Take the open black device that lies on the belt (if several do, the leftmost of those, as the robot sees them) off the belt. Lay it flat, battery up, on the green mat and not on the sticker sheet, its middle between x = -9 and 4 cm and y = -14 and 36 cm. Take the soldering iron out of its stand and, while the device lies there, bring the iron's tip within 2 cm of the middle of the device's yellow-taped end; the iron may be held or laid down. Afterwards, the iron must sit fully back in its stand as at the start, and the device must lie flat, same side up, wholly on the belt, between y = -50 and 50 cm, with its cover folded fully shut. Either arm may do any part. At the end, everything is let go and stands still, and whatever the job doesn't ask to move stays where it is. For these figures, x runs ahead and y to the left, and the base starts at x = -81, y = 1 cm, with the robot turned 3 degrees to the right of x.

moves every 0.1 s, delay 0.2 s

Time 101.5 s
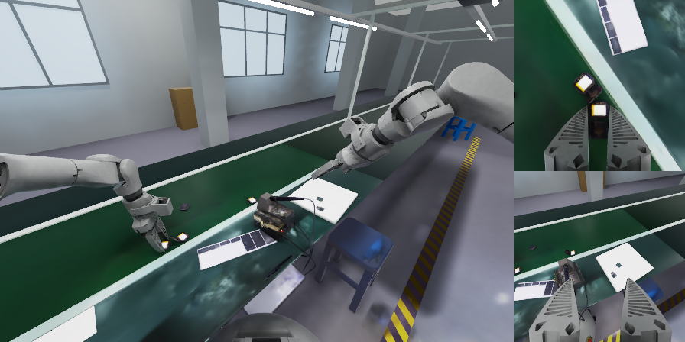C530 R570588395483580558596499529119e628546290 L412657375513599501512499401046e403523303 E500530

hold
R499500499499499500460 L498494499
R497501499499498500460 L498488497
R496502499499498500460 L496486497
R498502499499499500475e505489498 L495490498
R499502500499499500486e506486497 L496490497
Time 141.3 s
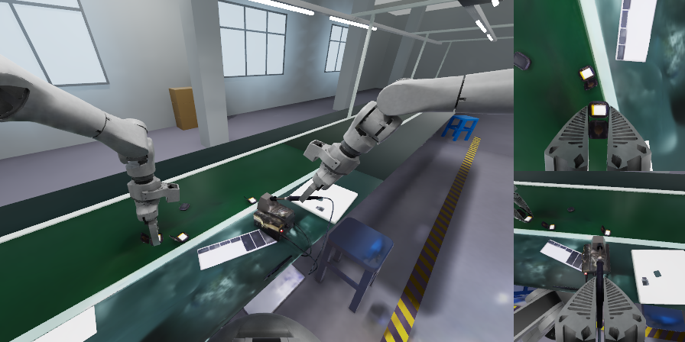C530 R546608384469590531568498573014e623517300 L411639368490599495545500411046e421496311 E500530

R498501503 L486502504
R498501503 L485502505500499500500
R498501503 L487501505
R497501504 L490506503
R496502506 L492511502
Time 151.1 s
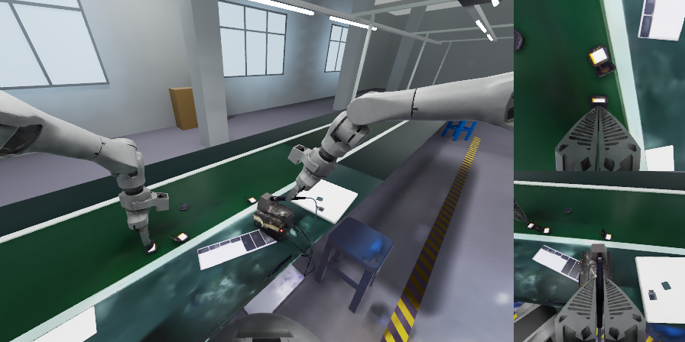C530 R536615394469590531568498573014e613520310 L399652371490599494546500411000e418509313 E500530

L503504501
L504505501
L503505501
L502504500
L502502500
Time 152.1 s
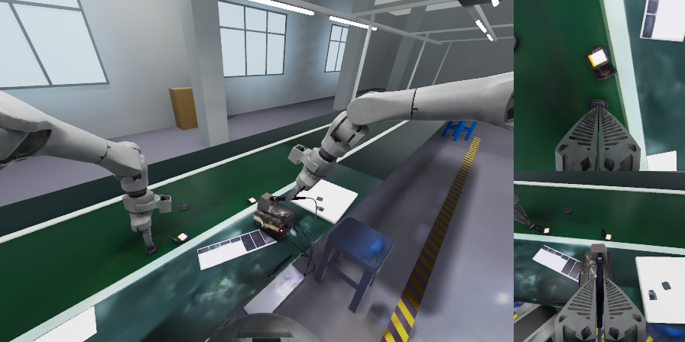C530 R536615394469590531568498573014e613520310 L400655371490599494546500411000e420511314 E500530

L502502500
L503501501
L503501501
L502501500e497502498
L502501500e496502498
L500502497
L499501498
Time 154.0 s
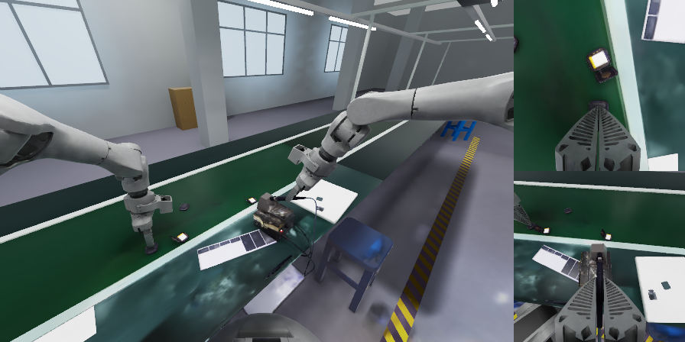C530 R536615394469590531568498573014e613520310 L401655372490599495546500411000e419512314 E500530

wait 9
R499501501500501500500
R498501502
R497502503
R496502503
R496503503
R496503503
R498502502
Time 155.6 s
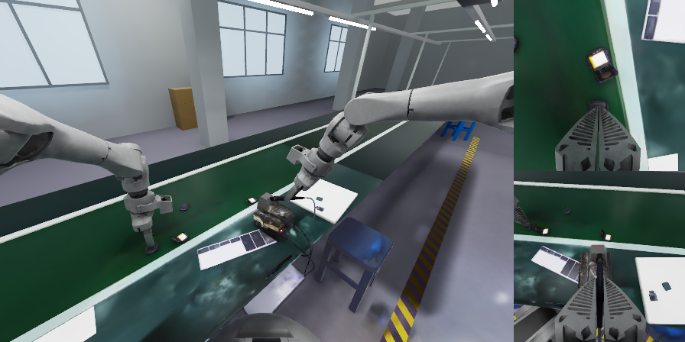C530 R535616395469590531569498572014e612521311 L401655372490599495546500411000e419512314 E500530

hold
hold
hold
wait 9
R500500500500500501537 L500496500500500500540
R500500500500500501536 L500490500500500500540
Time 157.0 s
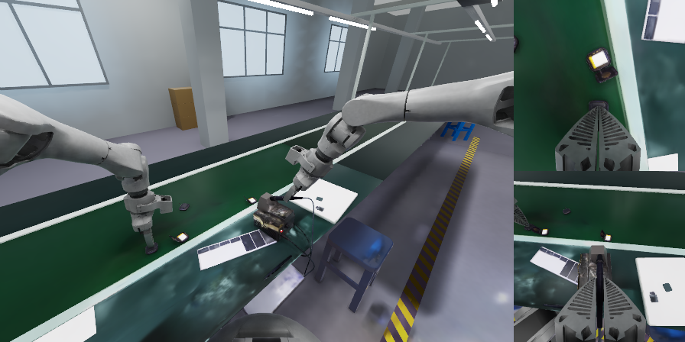C530 R534617396469590531569498572014e611521311 L401655372490599495546500411000e419512314 E500530

R500500500500500500521 L500500500500500500540 B500500500
R500500500500500500505 L500500500500500500540
L498500502501500500540
L496499506502500501526
L494505512503500501510
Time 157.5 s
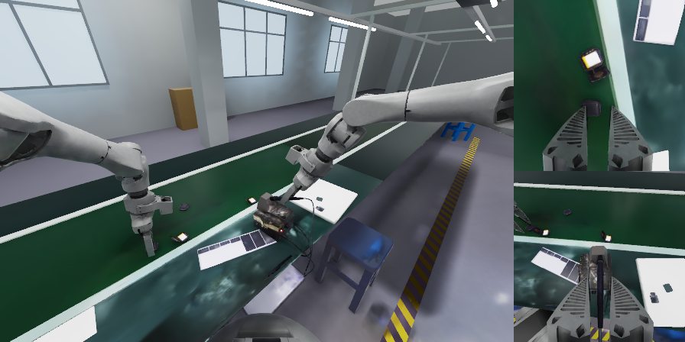C530 R534616396469590532569499572049e611521311 L403654367492599491547495412070e419511314 E500530

L498505506
L501503504
L502500505
L502500504
L502500504
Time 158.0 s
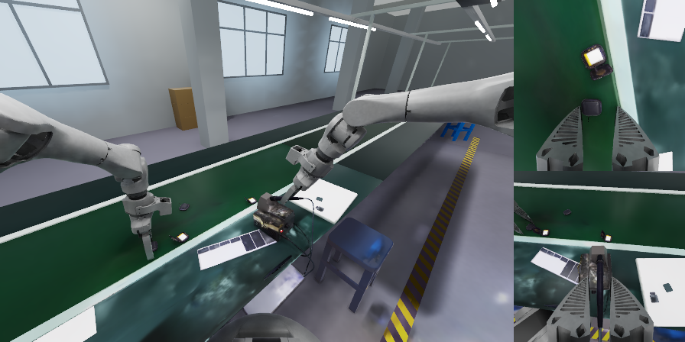C530 R534616396469590532569499572049e612521311 L401656369491599492547498412079e419512314 E500530

R502495499 L502494504
R504490497 L500490503
R505489497 L499488502
R504488497 L498486502
R504487497 L498484502
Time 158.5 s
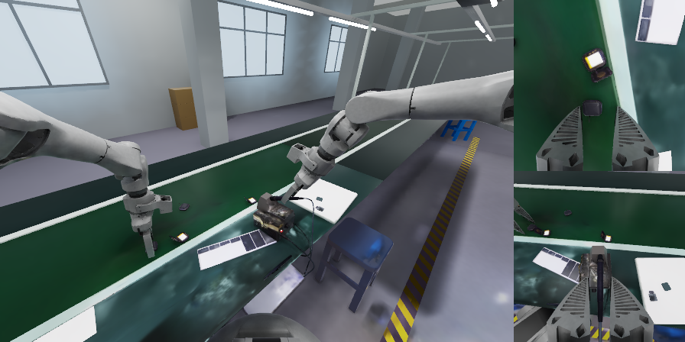C530 R535613395469590532569499572049e613520310 L402653370491599493546498411079e419510314 E500530

R505487497 L499484502
R505487496 L499484502
R505487496 L499483502
R504488497 L498485502
R503488497 L498486502
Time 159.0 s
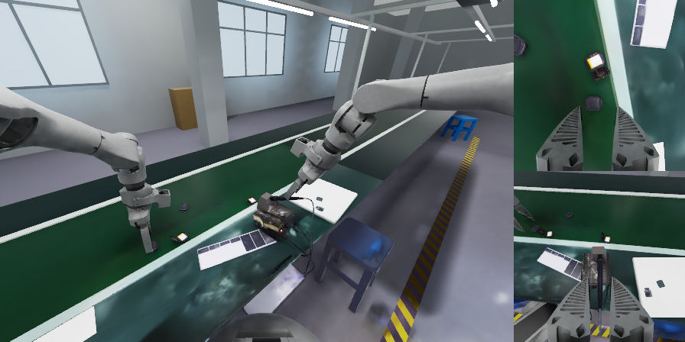C530 R538607393469590532569498572049e615517308 L402646370491599493546498411079e418505312 E500530

R502487497 L498486501
R502486497 L499485502
R502485497 L499484502
R502485497 L499484502
R502488498 L499487502
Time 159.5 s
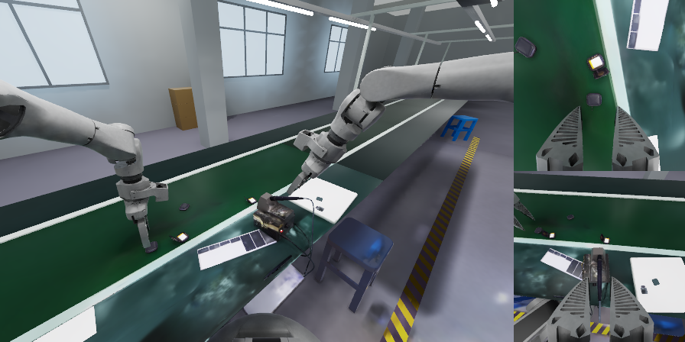C530 R539600392469590532569498572049e616514307 L401639370491599493546498411079e417501310 E500530

R502488498 L499488502
R501486498 L498488501
R500488499 L498490501
R500494500 L499494501
L499497501
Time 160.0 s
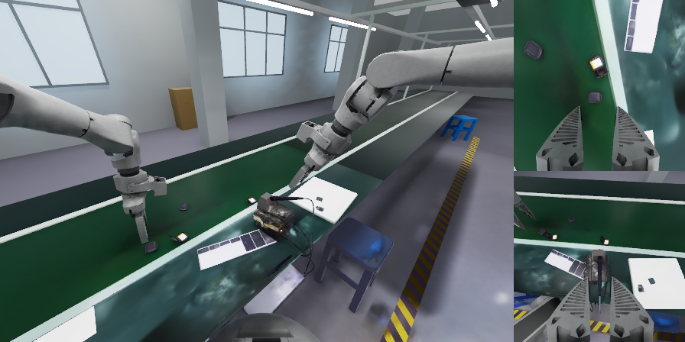C530 R540594391469590532569498572049e617511306 L401634370491599493546498411079e417498309 E500530

hold
hold
hold
hold
hold
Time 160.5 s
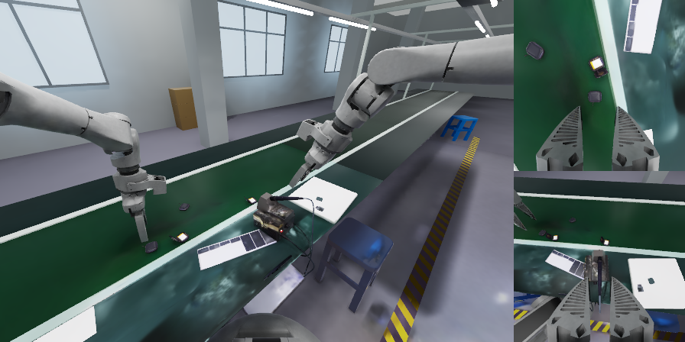C530 R540593391469590532569499572049e617510306 L401633370491599493546498411079e417497309 E500530

hold
hold
hold
hold
hold
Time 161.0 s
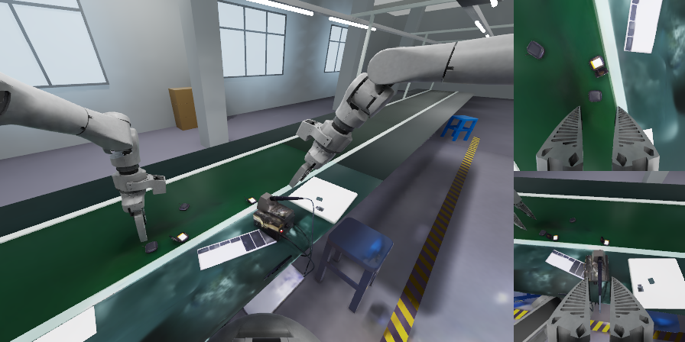C530 R540593391469590532569499572049e617510306 L401633370491599493547498412079e417497309 E500530

hold
hold
hold
hold
hold
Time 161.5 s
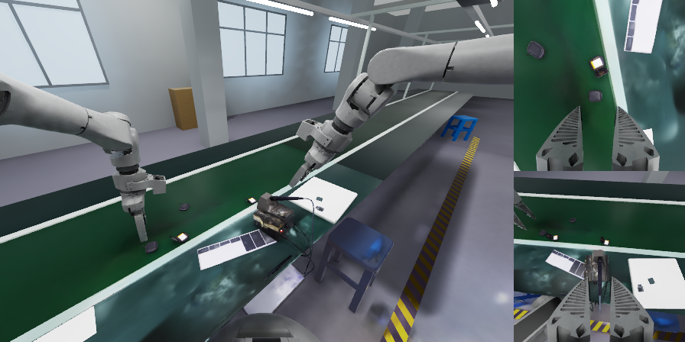C530 R540593391469590532569499572049e617510306 L401633370491599493547498412079e417497309 E500530

hold
hold
hold
hold
hold
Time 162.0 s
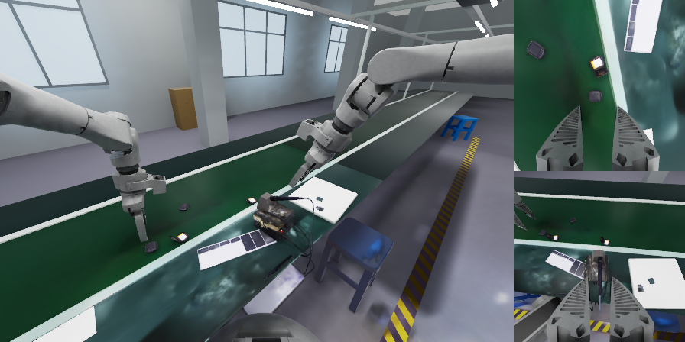C530 R540593391469590532569499572049e617510306 L401633370491599493547498412079e417497309 E500530

done
